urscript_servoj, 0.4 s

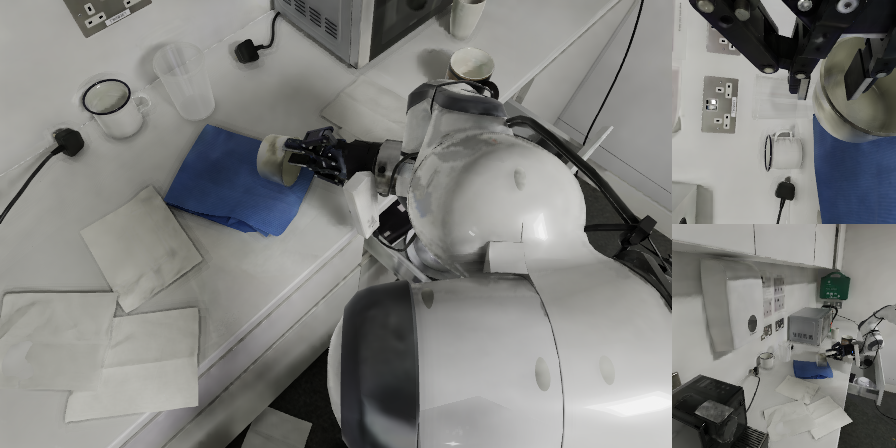R joints -21 18 -11 -125 98 108 -50, 626 -131 101, 74 63 -22, -17 -14 -98, 34. Camera 173 38 741, 40 -23 -89, -49 -87 0
servoj([-0.3719, 0.3122, -0.1872, -2.1789, 1.7166, 1.8897, -0.8728])
rq_move(155)

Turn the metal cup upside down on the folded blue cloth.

servoj([-0.2685, 0.1345, -0.1832, -2.1565, 1.3298, 2.2146, -0.4821])
rq_move(89)
